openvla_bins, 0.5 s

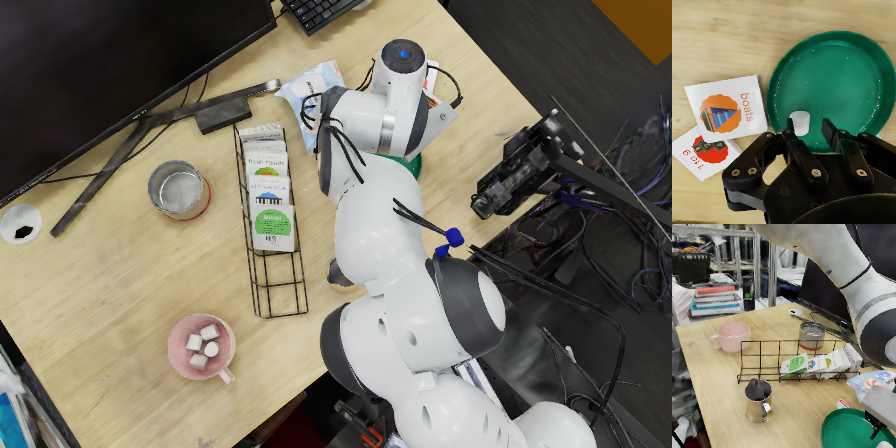R 108 -187 1184, 1 22 98, -73 67 -14, 43. Camera 1170, 1 -21 -98

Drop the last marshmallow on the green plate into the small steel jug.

128 130 138 128 128 128 122
